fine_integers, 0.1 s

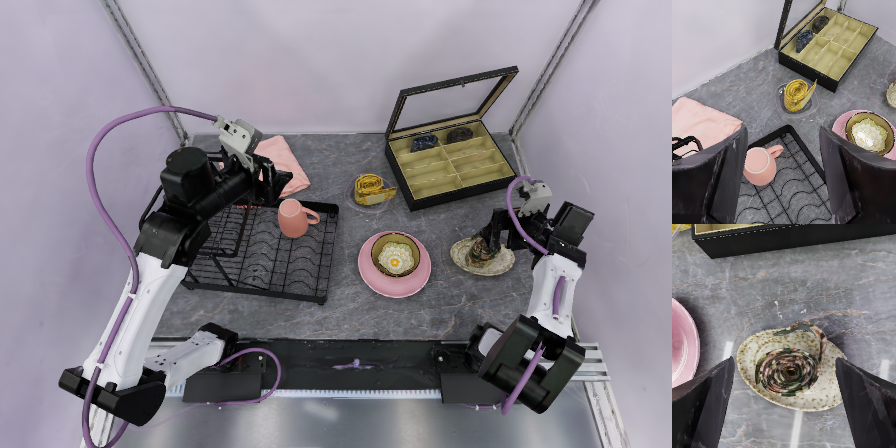R 284 -372 161, 79 23 -56, 20 -97 -11, 84. L 288 146 404, 78 -60 -19, -61 -79 0, 57. Camera -161 11 969, 50 2 -87, 1 -100 -2
28377,-37199,16070,-26097,-1892,-13523,8390,28820,14554,40410,20352,-6915,16741,5655

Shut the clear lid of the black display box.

30729,-36044,18724,-24494,1267,-12659,8402,28819,14549,40381,20359,-6923,16728,5698
